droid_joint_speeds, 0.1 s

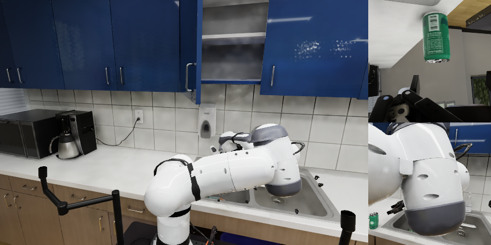R joints 90 -71 -108 -125 -14 108 -111, 412 50 325, -35 83 -43, -93 -38 1, 87. Camera -513 -185 878, 93 27 -25, 27 -96 0

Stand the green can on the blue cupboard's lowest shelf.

[-0.03, 0.01, 0.02, -0.04, -0.04, 0.04, 0.02, 0.00]
